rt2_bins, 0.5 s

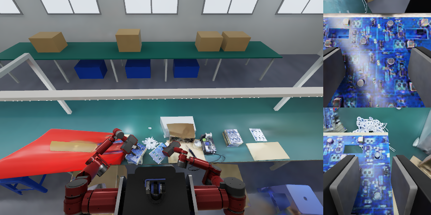R 455 -75 168, 53 47 -71, 67 -74 0, 29. L 425 192 156, -23 -51 -83, -89 45 -3, 59. Camera -126 -19 1318, 69 -2 -73, -3 -100 1

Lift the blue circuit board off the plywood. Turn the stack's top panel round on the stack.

0 128 131 130 128 128 131 195 128 128 127 128 128 123 95
